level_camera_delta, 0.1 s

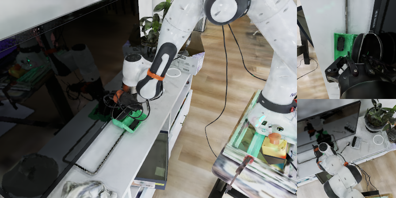R -114 735 740, -14 99 6, -89 -15 43, 36. Camera 817, -1 66 75, 100 1 0

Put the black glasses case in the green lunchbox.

R512451495500499499502
